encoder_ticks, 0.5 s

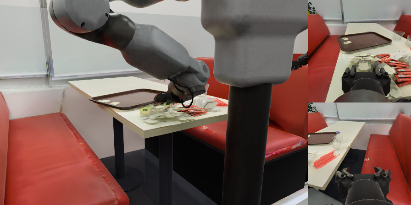R joints 84 -75 -86 116 4 -28 -78, 300 -453 137, 76 30 -57, 38 -93 2, 89. L joints 101 -27 15 -133 -29 -15 -62, 242 208 60, 88 -1 -47, 1 -100 4, 51. Camera -617 567 288, 91 -35 -23, -36 -93 -1
3004,1198,1072,3372,2091,1727,1155,89,3198,1745,2223,535,1723,1881,1346,51

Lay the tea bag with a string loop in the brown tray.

3004,1198,1072,3372,2091,1727,1155,89,3160,1723,2215,565,1694,1895,1376,45
